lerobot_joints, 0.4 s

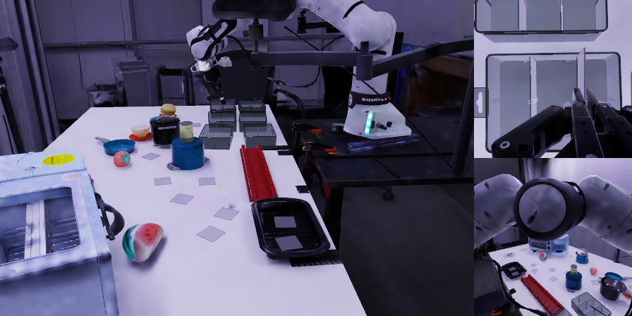R joints -33 60 -12 -66 -4 111 -42, 481 -492 72, -37 -1 -93, -6 100 1, 7. Camera 500 1313 534, -4 -92 -38, -100 5 0
{"j1.pos": -33.2, "j2.pos": 59.9, "j3.pos": -11.7, "j4.pos": -66.4, "j5.pos": -3.7, "j6.pos": 110.7, "j7.pos": -41.7, "grip.pos": 8}

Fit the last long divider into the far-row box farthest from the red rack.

{"j1.pos": -33.1, "j2.pos": 60.5, "j3.pos": -11.9, "j4.pos": -64.7, "j5.pos": -3.7, "j6.pos": 110.1, "j7.pos": -41.7, "grip.pos": 0}
